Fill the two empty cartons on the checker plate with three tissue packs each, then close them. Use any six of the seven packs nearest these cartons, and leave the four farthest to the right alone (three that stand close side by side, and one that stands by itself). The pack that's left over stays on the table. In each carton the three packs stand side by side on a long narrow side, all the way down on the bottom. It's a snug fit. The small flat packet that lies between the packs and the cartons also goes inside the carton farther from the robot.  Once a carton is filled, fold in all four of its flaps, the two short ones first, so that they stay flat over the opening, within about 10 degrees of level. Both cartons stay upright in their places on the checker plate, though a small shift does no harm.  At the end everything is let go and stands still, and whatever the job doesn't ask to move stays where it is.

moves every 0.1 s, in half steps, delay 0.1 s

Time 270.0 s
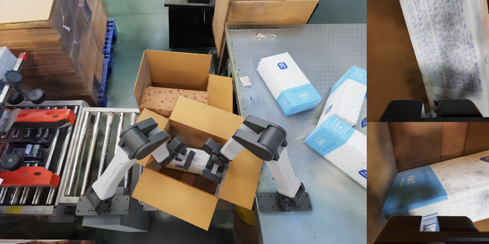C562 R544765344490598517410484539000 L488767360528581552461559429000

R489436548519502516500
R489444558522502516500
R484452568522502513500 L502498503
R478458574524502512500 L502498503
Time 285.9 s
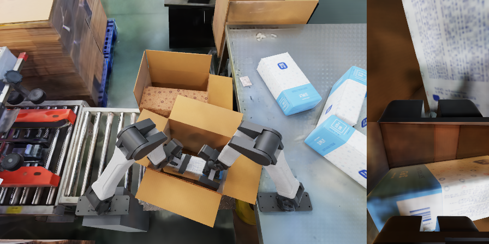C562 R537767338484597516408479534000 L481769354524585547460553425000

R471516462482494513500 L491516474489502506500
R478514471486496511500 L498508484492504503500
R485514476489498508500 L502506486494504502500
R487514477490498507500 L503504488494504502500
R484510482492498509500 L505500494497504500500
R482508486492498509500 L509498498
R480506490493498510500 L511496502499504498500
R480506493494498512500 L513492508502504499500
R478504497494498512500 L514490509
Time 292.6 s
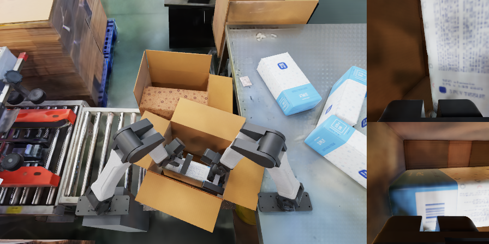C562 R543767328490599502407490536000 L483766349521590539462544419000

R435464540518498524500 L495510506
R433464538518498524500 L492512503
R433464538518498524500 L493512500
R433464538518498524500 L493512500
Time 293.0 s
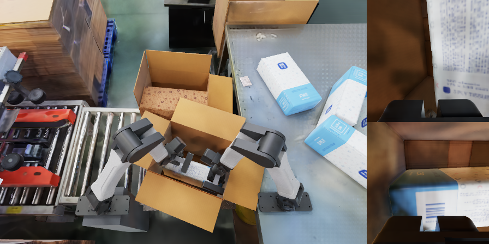C562 R543767328490599502407490536000 L483766350521589539462545419000

R433464538518498524500 L494512502
R435466540518498524500 L494512502
R440470540517500522500 L496512498
R445476539517500522500 L496512495
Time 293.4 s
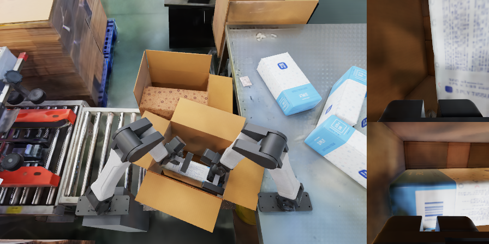C562 R542766328489599502407489535000 L483766351521589539462545419000

R451480537516500521500 L495512494
R459484531513500518500 L495510494
R473490523511502512500 L496508495
R483494518508502507500 L495506496
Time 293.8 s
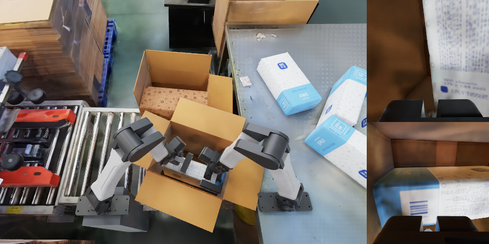C562 R537764330482598506408481534000 L483767351521590539461544419000

R494498512505502504500 L495504496
R500500507 L496502498
R504502502 L496502498
R508502501 L496502498
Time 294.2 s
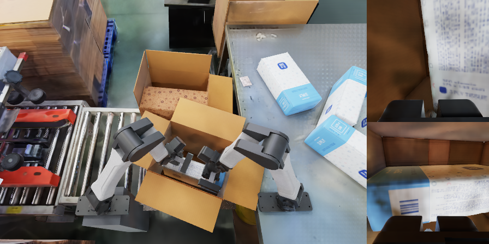C562 R534763332479597509409477534000 L482767351521590538460544419000

R510502500 L496502498
R510502500 L496502498
R509502498 L496502498
R507502500
R507502500
R507502500
R507502500
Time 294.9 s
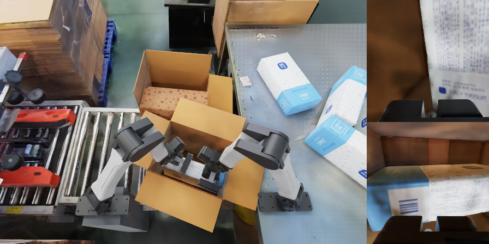C562 R534763332479597509409477534000 L482767351521590538460544419000

R506502498
R505502496
R505494484490500497500 L508500501503504498500
R505484471480502497500 L521500504505508496500
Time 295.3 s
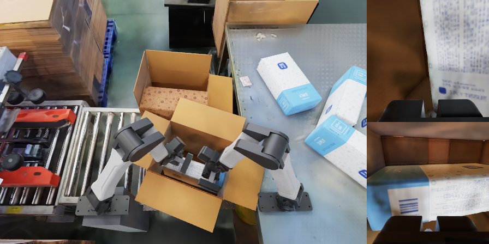C562 R535763332479597509409477534000 L483767351522590538460544419000

R505490461472502496500 L530500503509512496500
R498498454466502498500 L537498502511518494500
R494510462473500501500 L535494503509516496500
R499518468478500501500 L531490504509512496500
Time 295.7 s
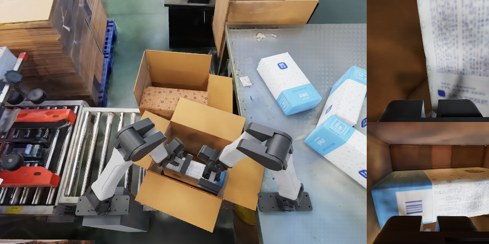C562 R535761329481598502409482537000 L483769351523589539459546421000

R503524475484500499500 L530488503508510497500
R504530479486500498500 L528488501506508495500
R512534476486500495500 L529488498506508495500
R518536474485500494500 L528486497508508494500
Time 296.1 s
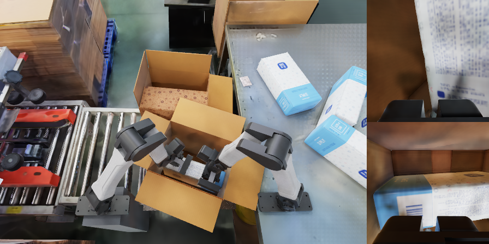C562 R536763327482598498409484538000 L484769351524589540458546422000

R519530473485500494500 L515494486503508498500
R520528470485500494500 L503502478497506502500
R518526471485500494500 L491512464490506507500
R518524471484500495500 L481520452484506512500
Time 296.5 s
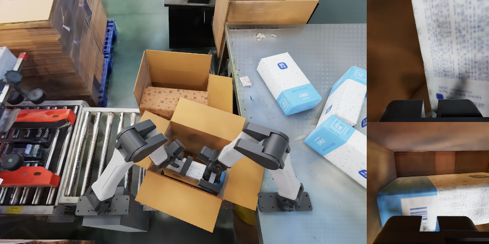C562 R536764326483598496409485539000 L484769350525588540457548423000

R515522471484498495500 L477520443480504513500
R514522469482498496500 L473518435477504513500
R513520470482498496500 L472518426472504513500
R513520470482500496500 L471516419470502513500
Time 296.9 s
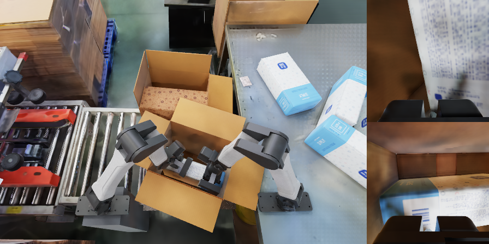C562 R536764325482598494409486539000 L483769348524588540456547423000

R513520470482500496500 L469516413467500513500
R513520470482500496500 L471516409462500513500
R513520470482500496500 L472514411461500512500
R515520471482500496500 L472514411458498511500
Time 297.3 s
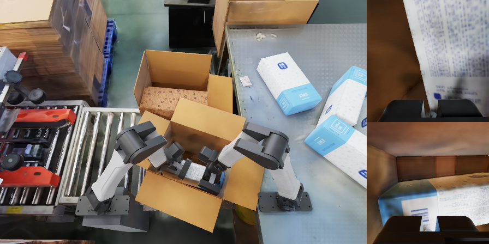C562 R536765325481598492409486539000 L482769345523590538456544422000

R518520474484500495500 L475516421462500509500
R519520476485500494500 L480516434469504509500
R519518478487500492500 L499506463478504504500
R518516481488500494500 L516498485486506498500
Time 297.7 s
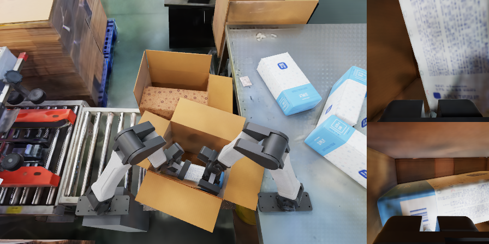C562 R535764324480598491409485539000 L480769343521592534457540419000

R517514482488500494500 L523492497489506496500
R514506485491500494500 L524488505488506497500
R509500486492498496500 L527482512488504497500
R504482489493498498500 L532452513490504493500
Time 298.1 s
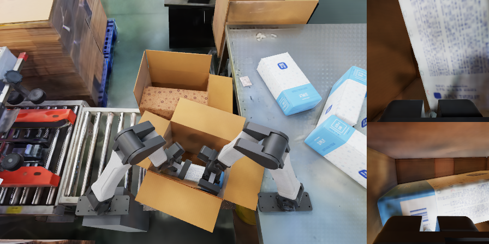C562 R535764324480598491409485539000 L481769343520592533456538419000

R498464491494498499500 L535424516496504491500
R495464494 L531426514498504491500
R490470497 L529440515501504492500
R489482498496498505500 L522462513501502494500
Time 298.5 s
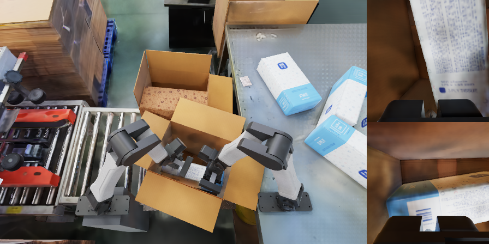C562 R537761323483598489409488539000 L483763344522593530457537418000

R489488498496498505500 L516474511
R486488501498498507500 L520472513
R484488502499498506500 L522470516502502493500
R485488504500498507500 L522470516504502492500
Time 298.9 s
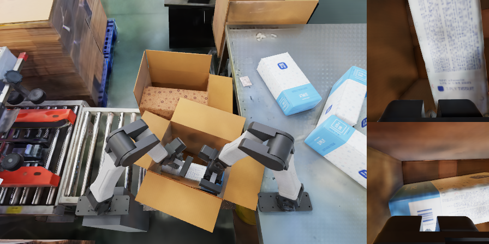C562 R537761323483598488409489540000 L482763343521594528456535417000

R486490505 L519474516505502494500
R491494504 L510486510
R495500504 L502498503
R498502501 L496504498
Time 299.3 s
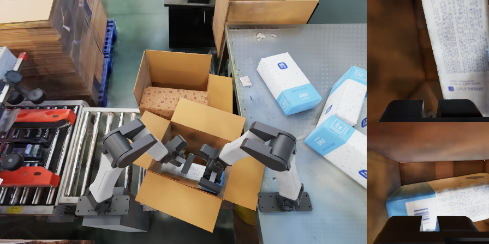C562 R535760323481597487409487540000 L486759346524592530456538418000

L496504498
L496504498
L496504498
L496504498
L496504498
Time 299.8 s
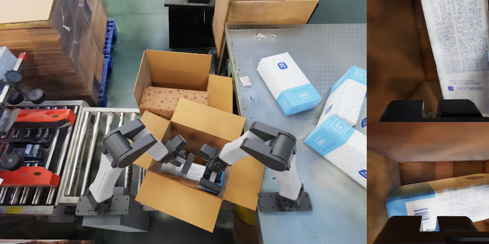C562 R535760323481597487409487539000 L485759346524592530456538418000

L496504498
L499502498
L499502498
L496504498
L496502498
L499502498
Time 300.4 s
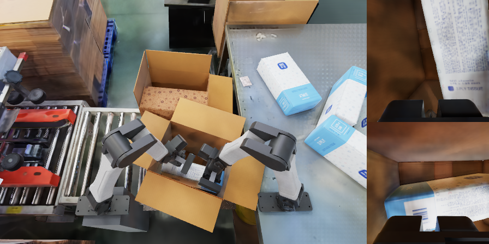C562 R535760323480597488409486539000 L485759346524592530456538418000

L499502498
R508502517508502497500 L494502485500498497500
R512502536518502497500 L488504471502496493500
R517502555526504495500 L486502458503494490500
R522502566531504494500 L493496458506492485500
R522512549524504492500 L516494481510492483500
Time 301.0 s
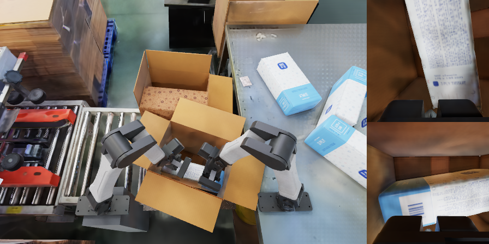C562 R534759328478597494410482539000 L480761340522594528456535417000

R522522529516502491500 L527500499511492482500
R518534511508500491500 L528504511511494484500
R521546504504500492500 L522512509509494488500
R520552500503502490500 L510522500505496494500
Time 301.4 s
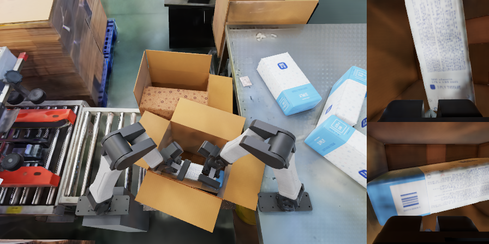C562 R535761332478598502410479538000 L482761339527591531459540418000

R519552498503502490500 L504530495
R516540491501504492500 L496532488498496501500
R505528484501504492500 L491532482494496502500
R499518476498502494500 L486530475492496503500
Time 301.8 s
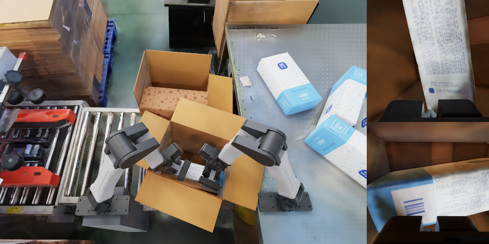C562 R536766332480598501409481538000 L481764339527591530459539418000

R498518464494500495500 L483528470491496504500
R497520457484498499500 L484524472491496504500
R496522448476496501500 L485524474491496504500
R494520436467494503500 L484522472494498505500
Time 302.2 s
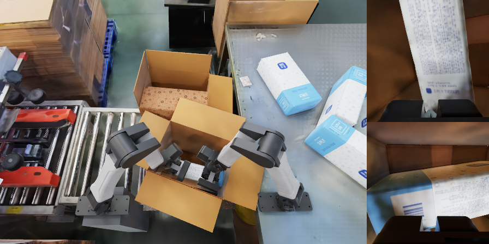C562 R535766330480598501409481537000 L481765338526592530460538417000

R492518423458494504500 L484522472494498505500
R489516416452494503500 L484522472494498505500
R488514411449496506500 L484522472494498505500
R487512410448498507500 L484522472494498505500
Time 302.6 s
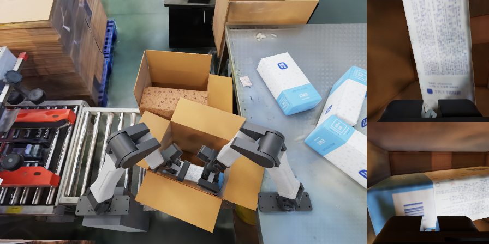C562 R534767327479598494409482537000 L481765338526592530460538417000

R488512411448500507500 L484522472494498505500
R488510414449500509500 L483522470494498505500
R488508418450502507500 L481522472494496505500
R488506424452502506500 L481520474492496506500
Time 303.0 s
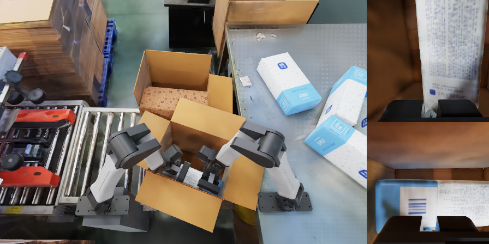C562 R532767320475595479409484539000 L481765337526592530460539417000

R488506428452502506500 L480518477492496506500
R488504428454504505500 L480518480492498506500
R487504427455502507500 L480518480492498506500
R489504436464500505500 L481518482492498506500
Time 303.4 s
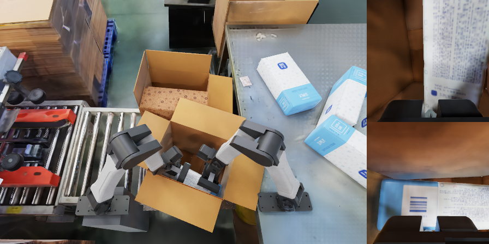C562 R530767316471590468410486542000 L481765336527591531460540417000

R494506449471498502500 L481518482490498507500
R508506484485500496500 L482512486492498506500
R515506506492502493500 L483510488494498505500
R516506511495502494500 L484508489495498506500
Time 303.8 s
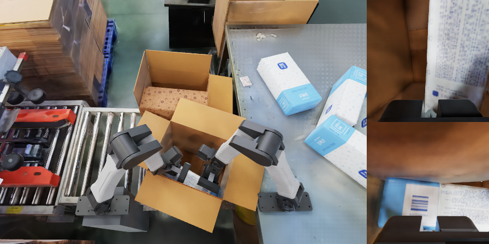C562 R530767315471589465410487542000 L481765336527591531461540417000

R521500514494502492500 L486500495496498505500
R531498514492500489500 L488492501499500506500
R527472509493500490500 L494472505501500504500
R520448507495502494500 L498452507503500500500
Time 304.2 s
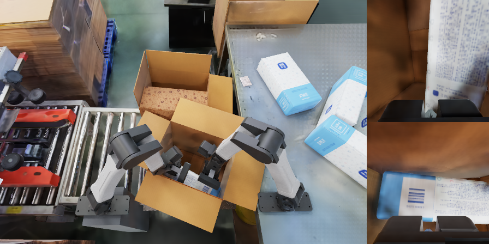C562 R531766319470589465411487543000 L482765336528591531461540417000

R512450499496500495500 L498452507
R506462498 L502458509
R514486492495500494500 L514464519506500495500
R519498488493500490500 L525462526510500493500
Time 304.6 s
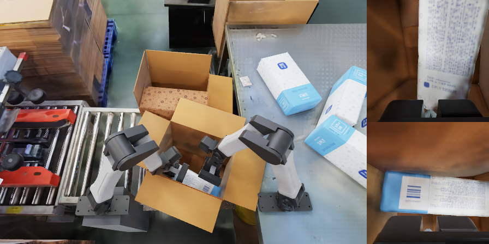C562 R531760320469589466411486543000 L478764334523593528460535416000

R516498491494500492500 L529462528512500489500
R511498494495500494500 L533460533513500488500
R503498498 L534462532513500488500
L528472527510500490500
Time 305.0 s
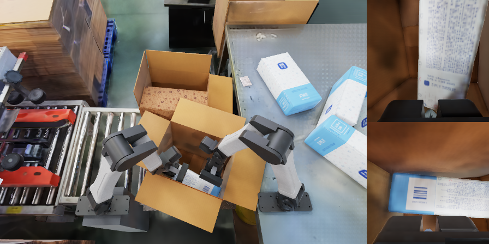C562 R533760319473589463410491544000 L479762334524593529460536416000

R497500502 L519484518508502494500
L512492513505502496500
L509494508
L509494508
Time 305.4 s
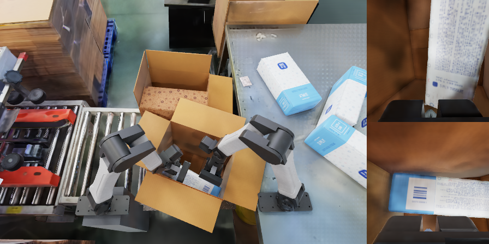C562 R533760319473589463410491544000 L481760336526592530461539416000

L509494508
L508496507
L505496506
L502498503
hold
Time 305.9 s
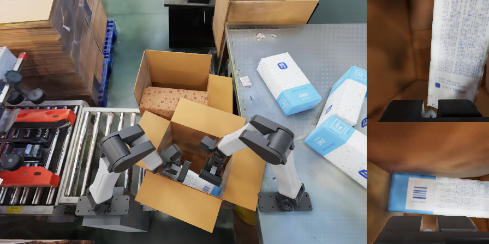C562 R533760319473589463410491544000 L482760336527591531461540417000

hold
hold
hold
R493500480489502508500 L506500515
R487500462478502514500 L516500531500500497500
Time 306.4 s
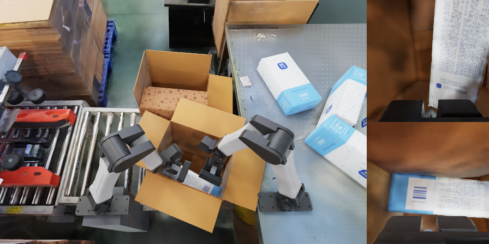C562 R533760319473589463411491544000 L482760337528591531461540417000

R482500446467504520500 L524500545502500496500
R482502436463504523500 L517508542499502498500
R490520447470502517500 L502528519492502503500
R500536460479502509500 L486548495489502508500
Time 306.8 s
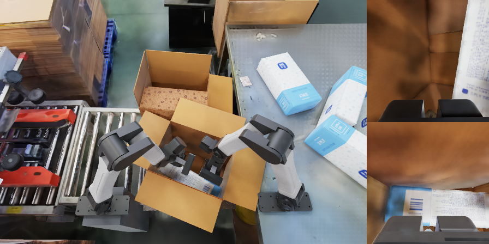C562 R529758313463579452412487546000 L489755347533586538464549420000

R506540475487502502500 L477566480486502511500
R505534484494502502500 L476572475487502510500
R504528489 L480570477488502507500
R506528491 L484568479489500506500
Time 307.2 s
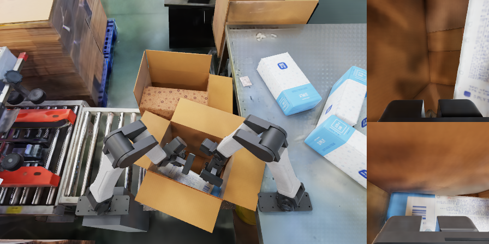C562 R529763311462577449412488547000 L487761346530588536462546419000

R516530488496500495500 L488554471491500504500
R525532483496500491500 L491542464491500504500
R529530485497500490500 L479540453485500506500
R532528489499502488500 L464548437477502513500
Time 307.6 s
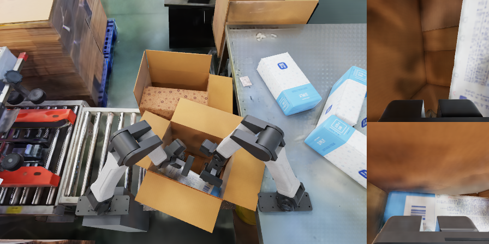C562 R529765311462577449412488547000 L487764345530589535462545419000

R530526487499502488500 L442558416467500520500
R529526485499502488500 L423568398457498525500
R529524485499502488500 L425566401459496526500
R528524484499502488500 L428556402457494525500
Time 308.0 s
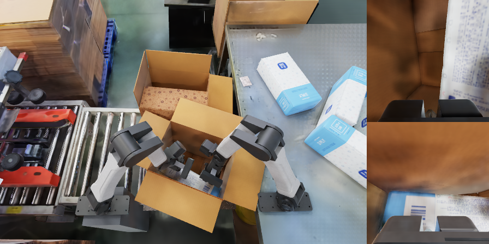C562 R529765311462577449412488547000 L484766340527592529460538417000

R527524479499502488500 L434546402457494523500
R526524478499502488500 L429542393449492526500
R527524477499502488500 L426540383442492526500
R526522475499502488500 L426536376438490527500
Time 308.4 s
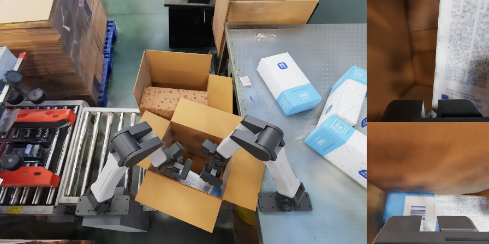C562 R529765311462577449413487547000 L484766339526593527461536415000

R525522473498502487500 L425534368435490527500
R526522475499502486500 L430534378441492525500
R526522475499502486500 L431532379443492523500
R528522474499502486500 L435530381441492522500
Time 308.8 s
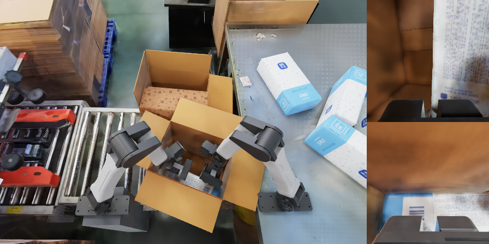C562 R528765310461577449413487547000 L481766335521596519461526411000

R530522477499502486500 L440530395449494521500
R533522480499502486500 L444532407456496518500
R531520481498502487500 L466524438467498510500
R531518481498502487500 L484518462475498504500
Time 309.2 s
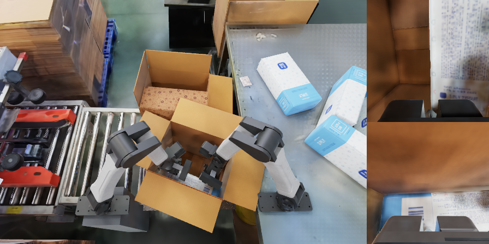C562 R528765309461576449413487547000 L480766333519597514461521410000

R528516481498502487500 L496514478481498502500
R528516481498502487500 L506512488486500498500
R528516481498502487500 L502514489487500500500
R525506476494502489500 L495516496488500501500
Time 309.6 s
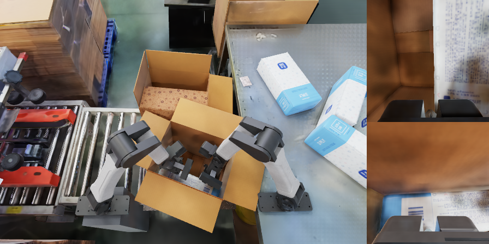C562 R528765309461576449413487547000 L483766333521597513461521410000

R523500475493502490500 L491518502488498504500
R522498473491502492500 L490520500488498504500
R521490474494502492500 L484522489488500507500
R519486476494502492500 L476528475484500509500
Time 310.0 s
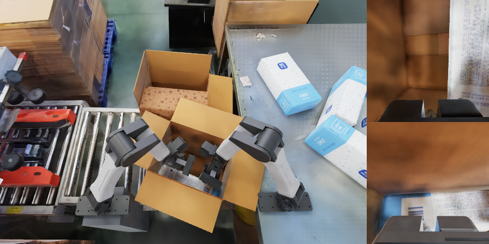C562 R528765309461576449413487547000 L486764338525596516463524410000

R516482478494502492500 L473530471483500510500
R511478482495502494500 L474530472483500510500
R509474486496502495500 L475530474484500509500
R504470489 L475530474484500509500
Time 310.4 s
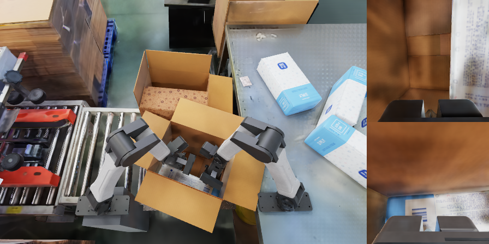C562 R529764308462576448413489548000 L487764339525595516463525411000

R501476492 L472530473484500509500
R503482490 L472530473484500509500
R504488489 L472530473484498509500
R504488489 L471530472484498509500
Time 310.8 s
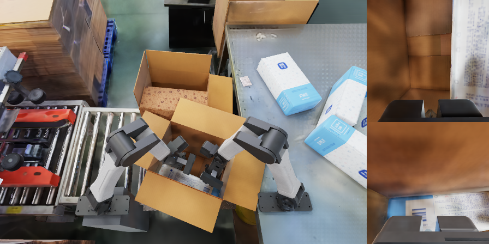C562 R529762308462576448413489548000 L487764339525595516463525411000

R503488490 L474530472484498509500
R503488490 L474528472486500511500
R504490492 L479520479489500508500
R504494495 L489510488494500505500
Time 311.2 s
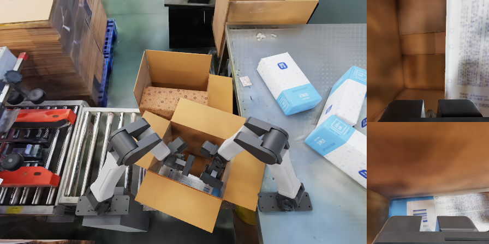C562 R529761307462576448413490548000 L484767336522597511462519410000

R502498496 L498502497
hold
hold
hold
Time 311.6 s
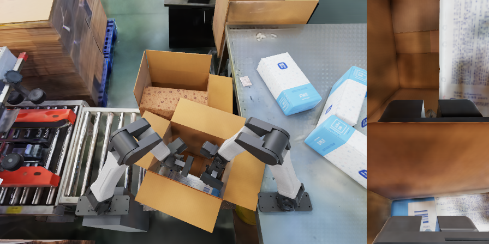C562 R529760307463576448413491548000 L483767335521597509462517409000

hold
R499510506500498503500 L500500497508500497500
R497520512501498504500 L500500493516502495500
R497524512 L500500493516502495500
R497530510 L500496497514502495500
R497534510 L512490509514500495500
R494536512 L512488509512498493500
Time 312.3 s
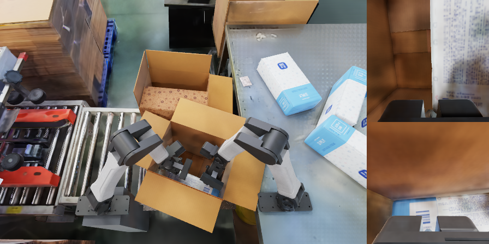C562 R530762306464576447413492548000 L482769333522597511461519410000

R497536512504498502500 L508490504512498496500
R501536514506498501500 L506490501510498497500
R508534517508500497500 L492496483503498500500
R512534519509498496500 L481500472495498504500
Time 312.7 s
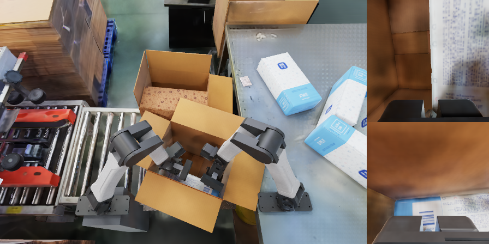C562 R531764305465576446413494548000 L482769333522597512461520410000

R509530518509498496500 L464508449486498511500
R508530517509498496500 L448512429473496518500
R506530515509500496500 L445510424472496519500
R505528514508500497500 L445508421467494520500
